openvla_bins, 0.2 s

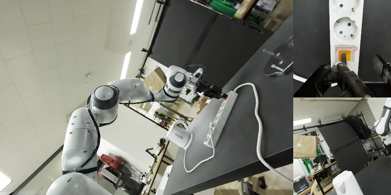R 432 -1 810, 87 48 -14, 2 24 97, 50. Camera 315, -86 -48 13

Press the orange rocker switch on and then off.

128 128 128 128 128 128 146
